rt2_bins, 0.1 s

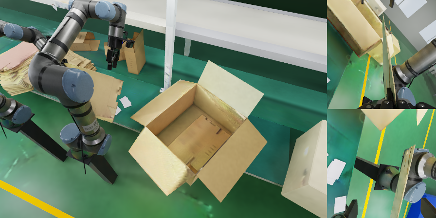R 361 -358 382, -61 -3 -79, -76 -26 60, 87. L 287 -95 356, -32 -89 -31, -67 -1 74, 3. Camera -237 -911 1115, 52 22 -83, 38 -92 0

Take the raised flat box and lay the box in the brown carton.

0 126 139 131 123 133 123 0 128 128 128 128 128 128 255
